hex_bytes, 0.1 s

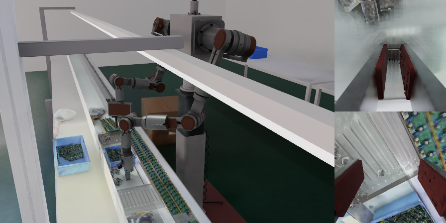R -299 773 1846, 0 100 -1, 98 0 -17, 55. L -206 873 1391, 0 100 0, -25 0 97, 12. Base. Camera 886, 0 34 94, 100 0 0

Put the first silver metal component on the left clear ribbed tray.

80080080080080080056F80C8087A77F880D801FFF800800800
